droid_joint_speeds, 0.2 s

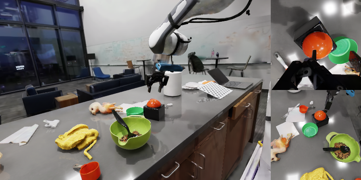R joints 9 -6 -21 -133 9 139 2, 539 -87 181, 22 10 -97, 34 93 17, 66. Camera 27 487 397, 74 -62 -25, -66 -75 -8

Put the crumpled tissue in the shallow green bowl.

[-0.10, 0.18, -0.09, 0.24, 0.02, -0.15, 0.05, 0.25]
